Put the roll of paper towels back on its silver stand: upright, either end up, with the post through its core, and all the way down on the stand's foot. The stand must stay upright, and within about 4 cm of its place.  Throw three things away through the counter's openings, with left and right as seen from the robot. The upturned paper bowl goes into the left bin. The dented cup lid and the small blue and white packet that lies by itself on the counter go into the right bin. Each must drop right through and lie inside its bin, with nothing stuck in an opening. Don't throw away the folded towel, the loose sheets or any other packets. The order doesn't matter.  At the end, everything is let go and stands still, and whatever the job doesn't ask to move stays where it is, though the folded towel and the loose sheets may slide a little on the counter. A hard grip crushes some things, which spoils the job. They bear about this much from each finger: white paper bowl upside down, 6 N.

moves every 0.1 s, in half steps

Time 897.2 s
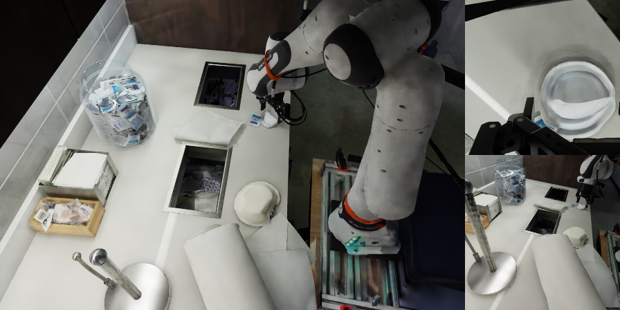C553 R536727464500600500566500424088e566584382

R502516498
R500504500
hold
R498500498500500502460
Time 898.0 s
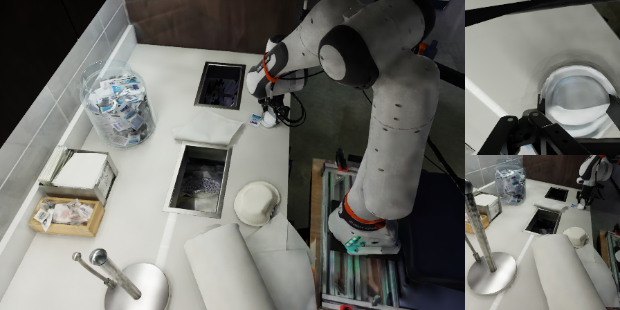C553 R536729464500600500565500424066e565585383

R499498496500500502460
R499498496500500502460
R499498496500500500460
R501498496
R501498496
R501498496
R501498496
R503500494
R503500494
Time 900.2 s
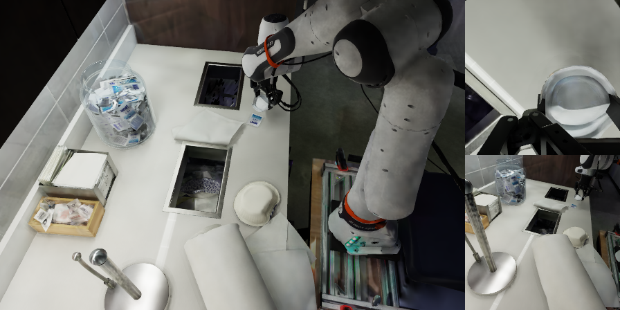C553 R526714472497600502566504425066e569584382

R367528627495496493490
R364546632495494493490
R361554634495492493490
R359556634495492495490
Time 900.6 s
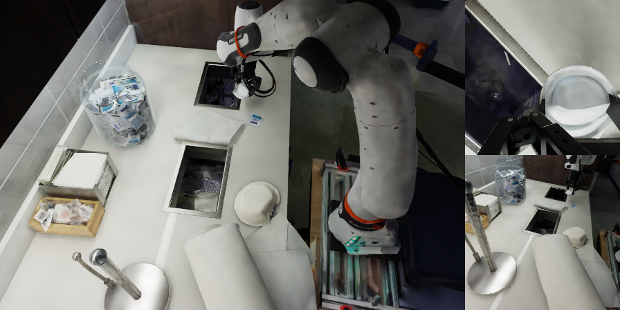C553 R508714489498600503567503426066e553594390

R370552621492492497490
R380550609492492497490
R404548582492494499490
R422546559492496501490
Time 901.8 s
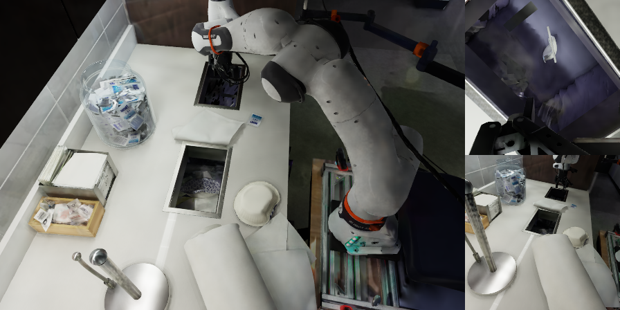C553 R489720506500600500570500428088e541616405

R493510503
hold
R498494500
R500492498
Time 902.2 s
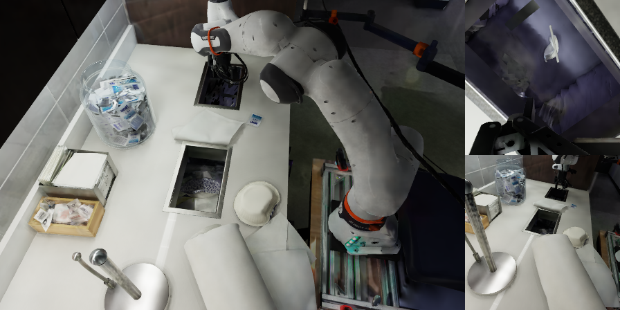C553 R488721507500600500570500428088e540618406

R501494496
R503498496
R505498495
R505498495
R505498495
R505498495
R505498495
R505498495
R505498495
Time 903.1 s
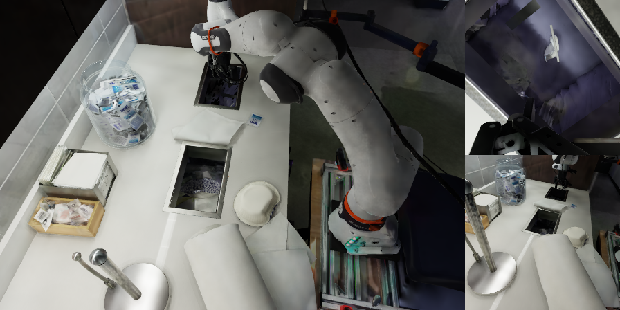C553 R488721507500600500570500429088e540618406

R503498496
R503498496
hold
hold
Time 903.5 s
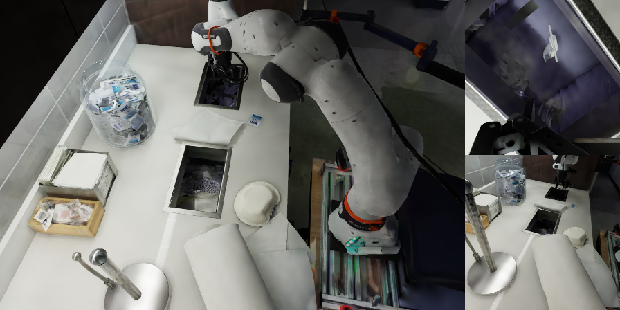C553 R489721506500600499570500429088e541617406

hold
hold
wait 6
R499482504
R499462504
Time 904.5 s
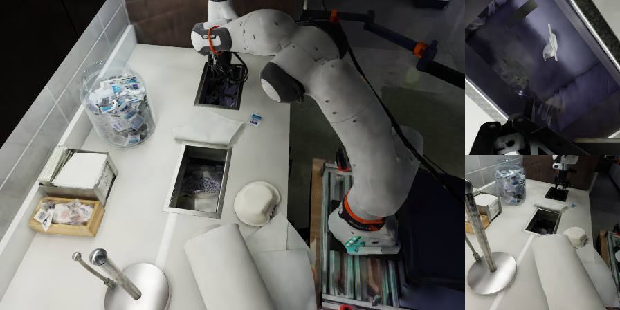C553 R489720506499600499570500429088e541616405

R510436487502498500487
R525416470500494498487
R558426426501484496489
R586442390499476496500
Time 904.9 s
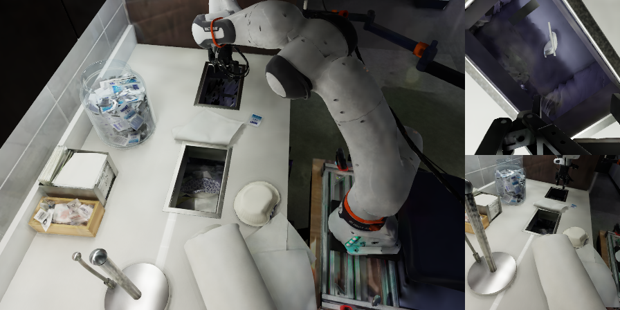C553 R490711503498600500573502432074e544609401

R607460361499470496500
R617472346498468498500
R621476339500468498500
R621474339500466500500
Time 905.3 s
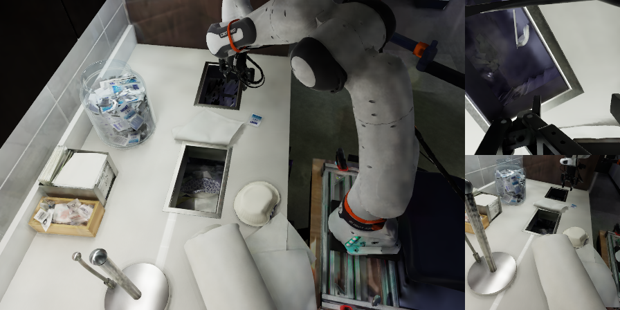C553 R505707483501600500583499444074e556592389

R610472353500470502500
R599470370501472504500
R575472407501480504500
R557476436503486505500
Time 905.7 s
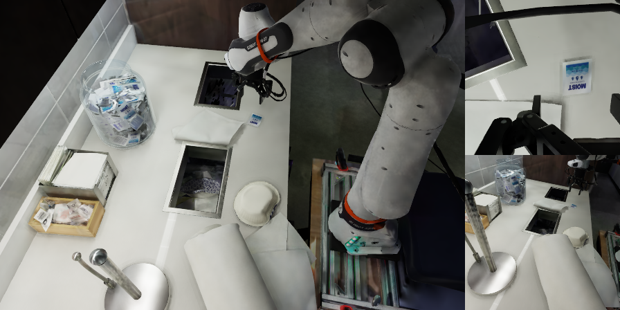C553 R517705464501600498590498455074e573582379

R535480471504492503500
R523484496
R514488512
R511490522
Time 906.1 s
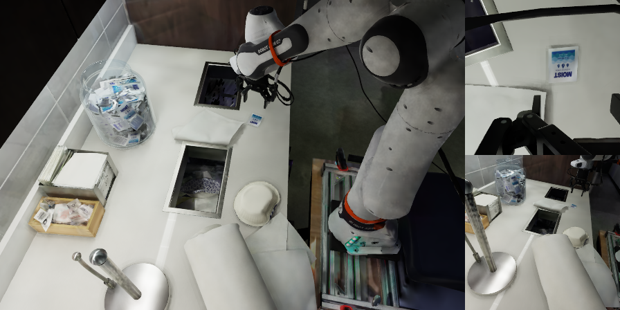C553 R520705459500600498591499458074e580579377

R508490526
R508488528
R508488524
R503490519
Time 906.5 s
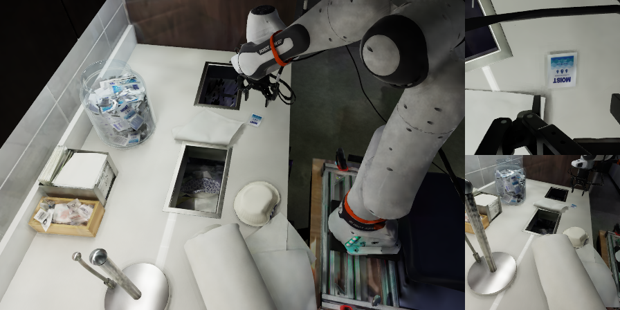C553 R521704461500600499591500459074e580579377

R500492512
R497494508
R495498503
R498500500
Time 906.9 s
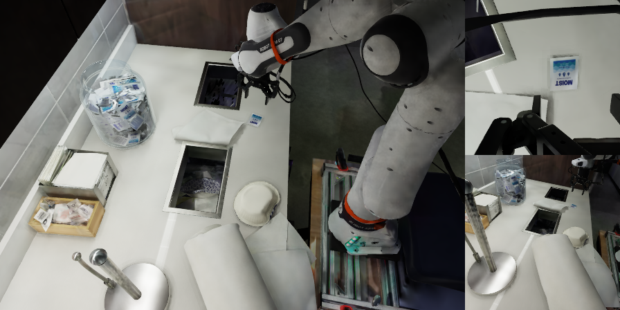C553 R521703462499600501591501459074e580579377

hold
hold
hold
hold
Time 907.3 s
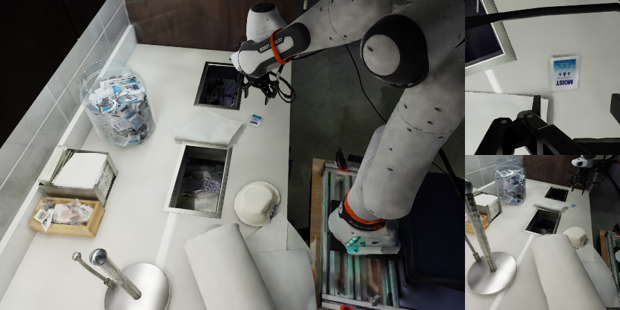C553 R520703462500600500591501458074e580579377

hold
hold
hold
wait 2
R500512502
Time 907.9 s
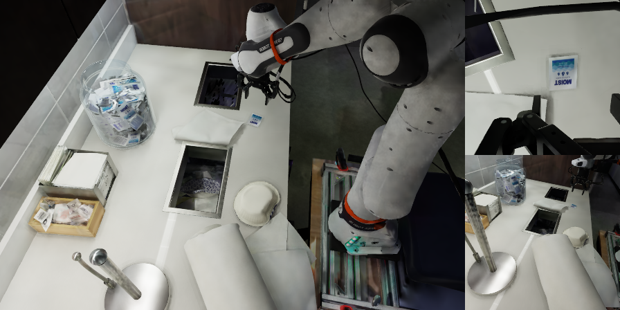C553 R521703462500600500591500458074e580579377

R500522502
R500552502
R497580504
R493604505
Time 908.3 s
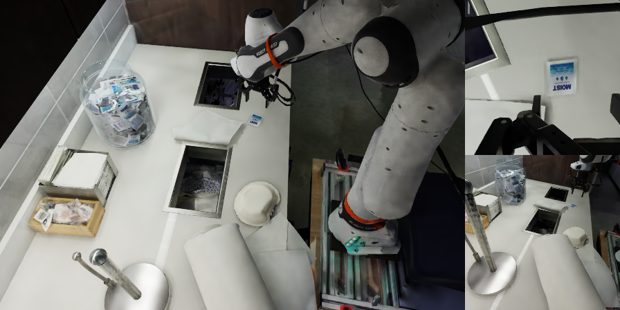C553 R521709462502600500590498457074e575581378

R493622503
R494612501499498506500
R498598502501496506500
R499572504501496506500
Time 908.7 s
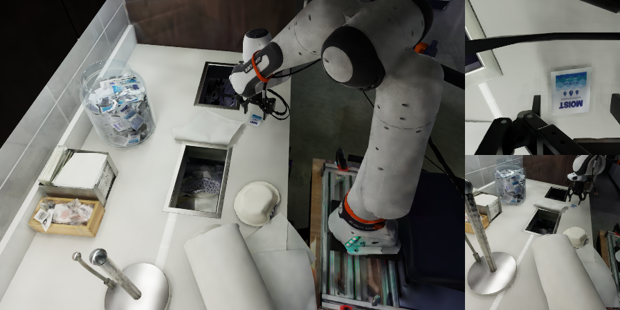C553 R521724462503600499590497457074e565585382

R499554504501498508500
R498530502501498508500
R498516502501498508500
R496506501501498508500
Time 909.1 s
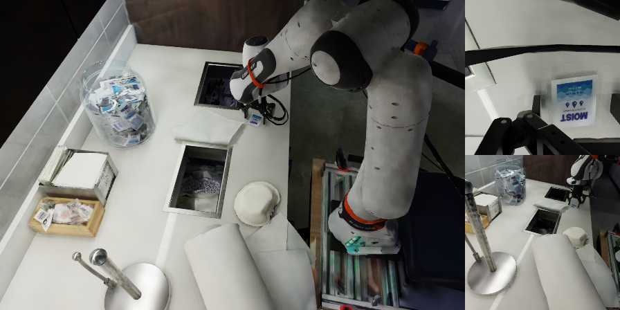C553 R521729462504600499590496457074e561587384

R496502501501498508500
R496502501501498508500
R496502501501498508500
R498502502501498508500
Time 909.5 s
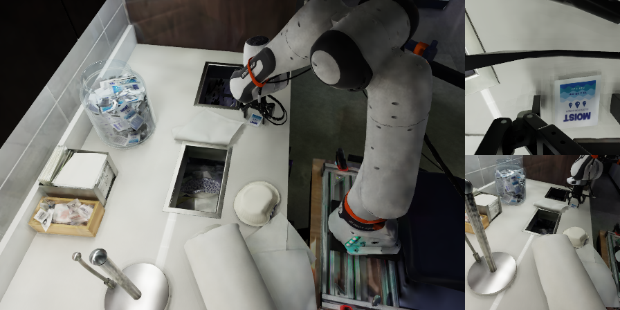C553 R521729463502600500590498457074e561587384

hold
R503502496
R501500492
R499498492
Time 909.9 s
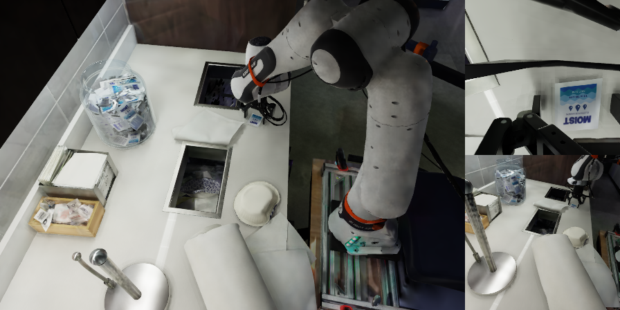C553 R521730463500600500591500457074e561587385

R499496494
R499496496
R500494498
R500494498500500500460
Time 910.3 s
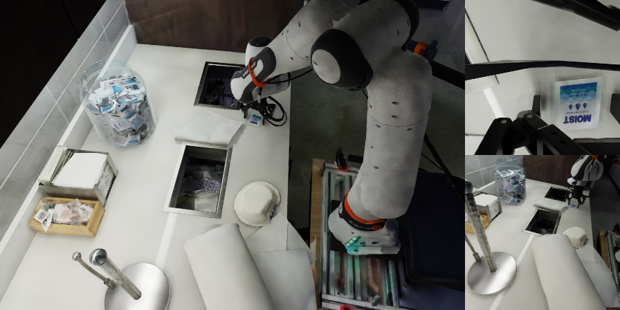C553 R521730463500600500591500458073e561587385

R500496498500500500460
R500496498500500500460
R502500498500500500460
R502504498500500498460
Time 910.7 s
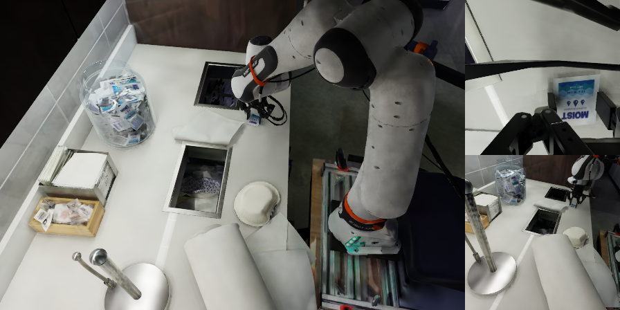C553 R520729462499600500591501458046e562587384

R504506499498500498460
R502506500500500498460
R502506500500500498460
R502506500
R502506500
R502506500
R502506500
R502506500
R502506500
R502506500
R502506500
R502506500
R502506500
R502506500
R502506500
R502506500
R502506500
R502506500
R502506500
R502506500
R502488500
R502472500
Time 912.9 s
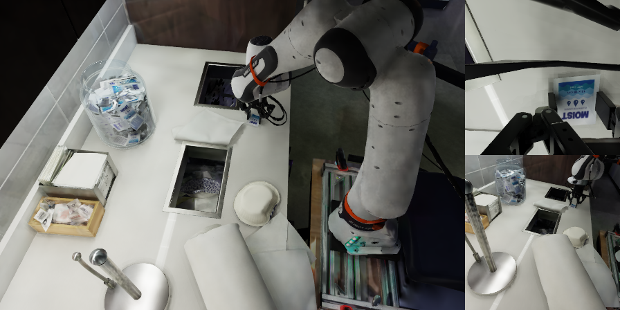C553 R520729462499600500591501458046e562587384

R494442511
R486414522
R456416562
R430430600
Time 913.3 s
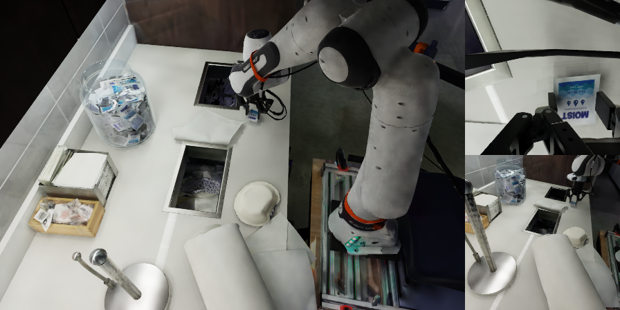C553 R518722465500600500591500459046e563587384

R410456632
R399484652
R390506661
R383520666
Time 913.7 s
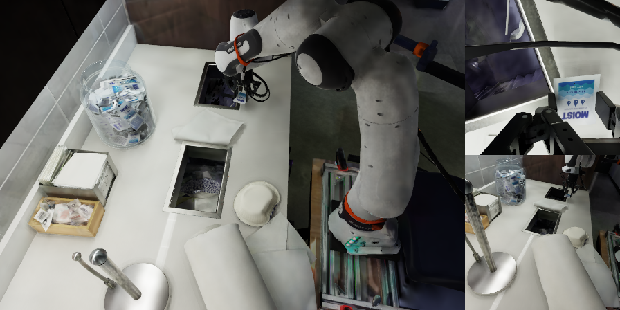C553 R506718483500600502590501457046e554594391

R386522656
R392518645
R413510614
R431502588
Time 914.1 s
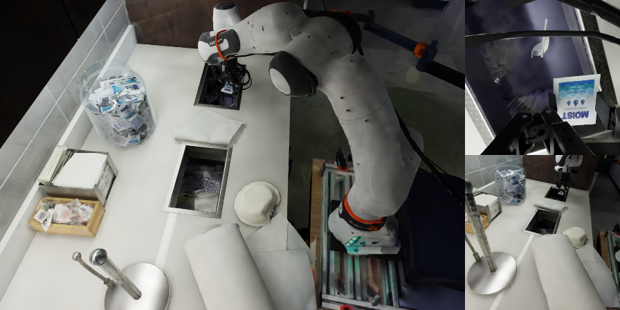C553 R494722501502600502590499457046e544609402

R453494555495498503523
R466488535495500503523
R475484520495500505523
R478482511495500505516
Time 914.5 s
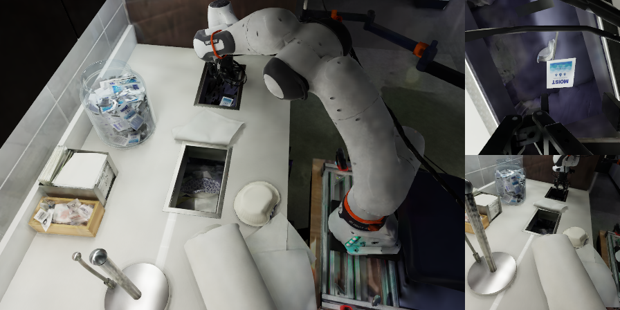C553 R491723506503600502591498458064e542615406

R483482507495502505508
R485484506495502505500
R487486506497502506500
R493492507
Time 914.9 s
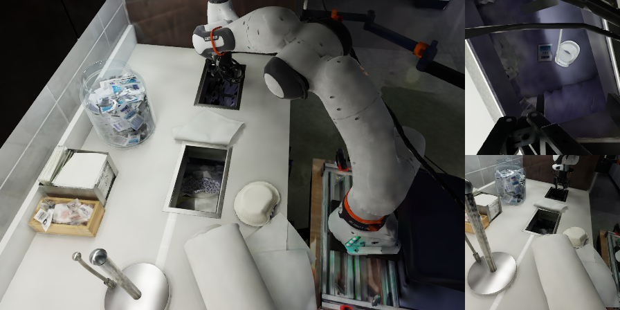C553 R489721507500600500590500457068e543615407

R495498503
hold
R498504498
R500502498
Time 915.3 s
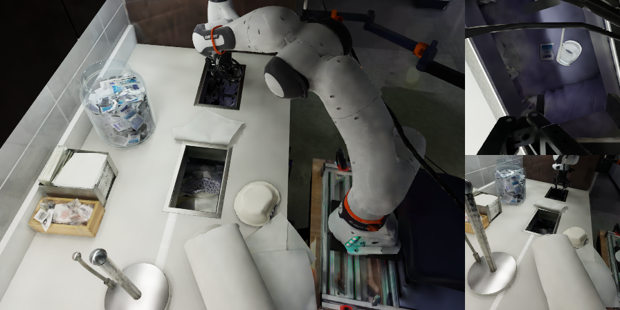C553 R489721507500600500590500457068e543616408

R500500498
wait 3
R502476500
R502454500
R507432471500506500460
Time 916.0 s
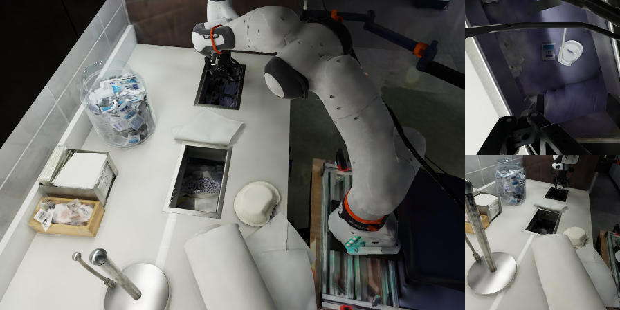C553 R488719507499600500591501457067e543615407

R517414442498512500460
R532428388498526500460
R546448339496536497460
R557470303496544497460
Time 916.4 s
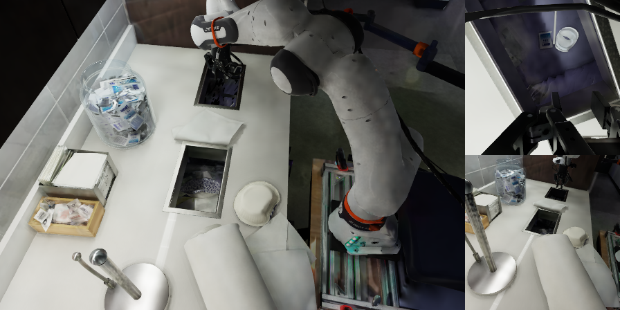C553 R488710496498600499585501447034e546605399

R564482287498546498462
R569486282500546500471
R573486281500546500480
R573484283500546502489
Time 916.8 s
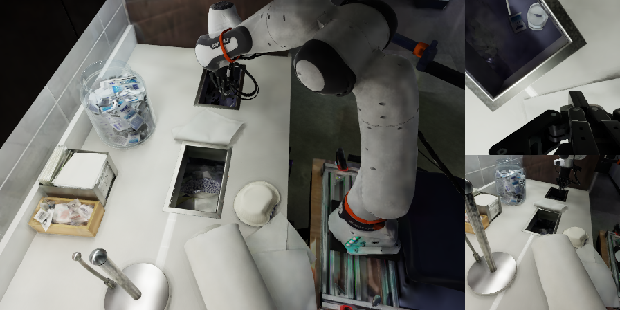C553 R492709468499600497571499429001e556590384

R572484285499546504500
R570482288501546506500
R568482290501546506500
R565482292501546508500
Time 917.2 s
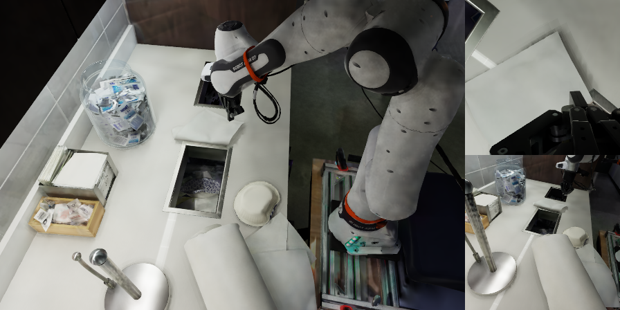C553 R498707440499600497552498415000e574580374

R561482293503546509500
R559482295502546511500
R556482298504546511500
R556482300504546511500
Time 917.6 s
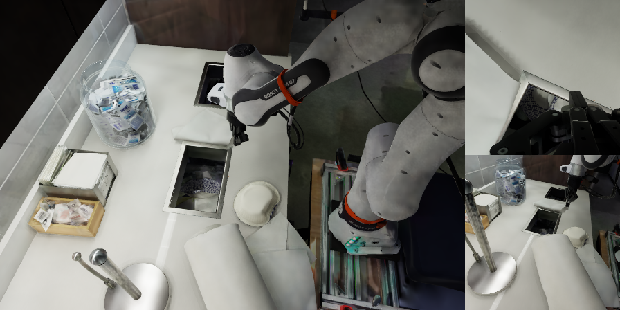C553 R503706411497600496531497405000e593577367

R557484306505546509500
R556484310505546509500
R556486314507546509500
R553488330504544511500
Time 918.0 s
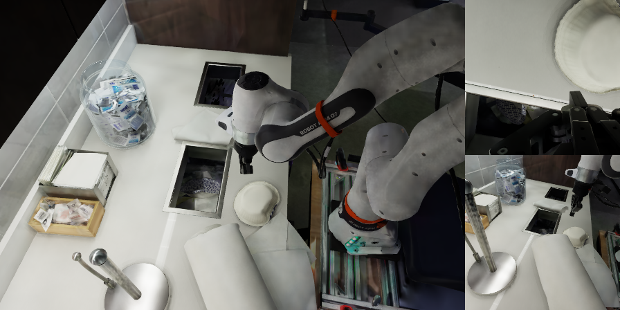C553 R508704382496600499509499400000e610578360

R551490344502542511500
R542492385503532509500
R537494419501524508500
R529498456501516506500
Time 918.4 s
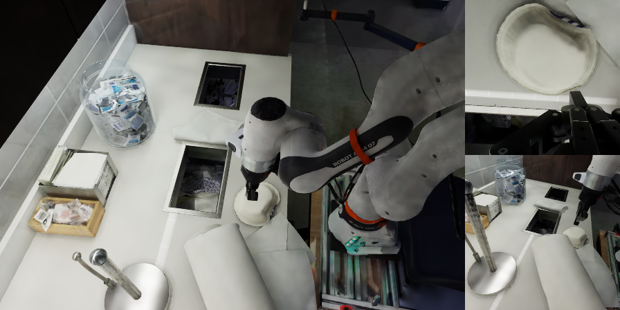C553 R512702365492600501495500400000e621581356

R523500479499512504500
R519502493500508502500
R517502495
R515504496
